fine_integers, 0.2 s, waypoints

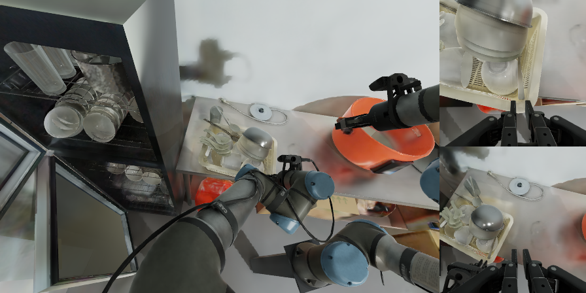R 369 -362 444, 50 1 -87, 1 -100 -1, 12. L 342 -218 146, 48 -7 -87, -21 -98 -3, 17. Camera 88 148 838, 53 -20 -82, -20 -97 10
36922,-36220,44402,-30238,-138,-8122,1213,34216,-21819,14615,30014,-3281,7808,1691

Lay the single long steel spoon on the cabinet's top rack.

36924,-36224,44406,-30239,-138,-8124,1226,35676,-22220,13827,29979,-3286,7826,1677
